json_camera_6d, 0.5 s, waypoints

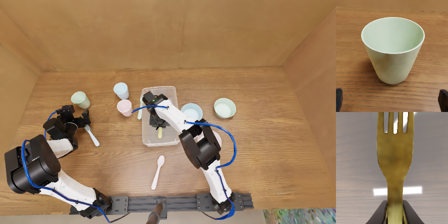R -39 70 844, 0 42 91, 100 5 -2, 14. L -478 0 837, -10 -66 74, 99 -11 4, 93. Camera 814, -1 -43 -90
{"right": {"position": [-0.039, 0.070, 0.844], "rotation": [0.052, -0.905, 0.422, 0.999, 0.047, -0.023], "gripper": 0.014}, "left": {"position": [-0.478, 0.000, 0.837], "rotation": [-0.053, -0.739, -0.671, 0.993, -0.107, 0.040], "gripper": 0.093}}

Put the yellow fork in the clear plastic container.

{"right": {"position": [-0.036, 0.070, 0.847], "rotation": [0.058, -0.903, 0.427, 0.998, 0.049, -0.031], "gripper": 0.032}, "left": {"position": [-0.479, -0.007, 0.844], "rotation": [-0.058, -0.740, -0.670, 0.993, -0.112, 0.038], "gripper": 0.093}}
